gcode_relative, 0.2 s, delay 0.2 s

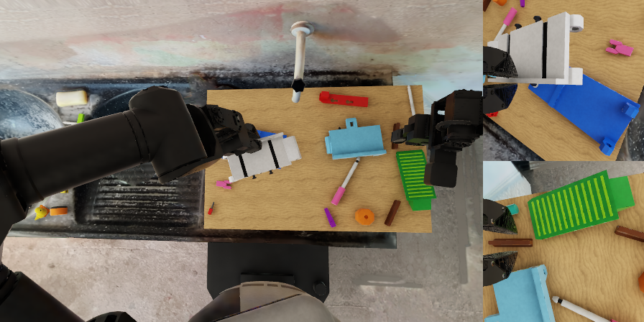R 429 -364 87, 0 -2 -100, 14 99 -2, 23. L 418 19 173, 7 -37 -93, 96 29 -4, 6. Camera 281 -5 890, 12 9 -99, 1 -100 -9

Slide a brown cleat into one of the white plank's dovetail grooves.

T1 G91 G1 X-1.1 Y-0.5 Z-8.5 A0.0 B0.0 C0.0 S22.8
T2 G91 G1 X0.0 Y0.0 Z0.0 A0.0 B0.0 C0.0 S0.0
